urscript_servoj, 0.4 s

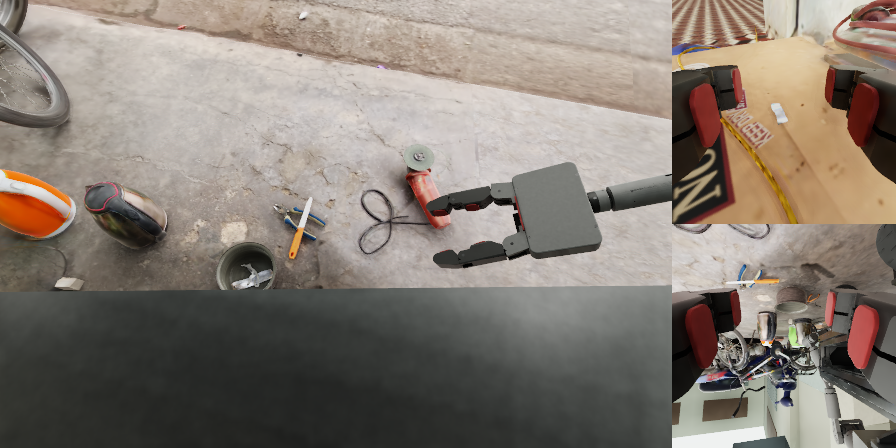R joints 148 -28 -15 69 -18 62 52, 423 -243 253, 0 85 -53, -100 1 1, 106. L joints -94 -80 83 -15 -143 -79 22, -112 791 33, -74 57 -35, 62 78 -4, 106. Torso joints 28. Base. Camera 139 1 944, 41 -1 -91, -1 -100 0
servoj([2.5872, -0.4870, -0.2547, 1.2076, -0.3058, 1.0800, 0.9105]) # right
rq_move(0) # right
servoj([-1.6485, -1.3898, 1.4492, -0.2679, -2.4943, -1.3814, 0.3799]) # left
rq_move(0) # left
set_torso([0.028])
set_base([0.000, 0.000, 0.0000])

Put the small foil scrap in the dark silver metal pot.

servoj([2.5912, -0.4829, -0.2535, 1.2130, -0.3094, 1.0798, 0.9153]) # right
servoj([-1.6489, -1.3898, 1.4492, -0.2671, -2.4925, -1.3816, 0.3799]) # left
set_torso([0.025])
set_base([0.000, 0.000, -0.0002])
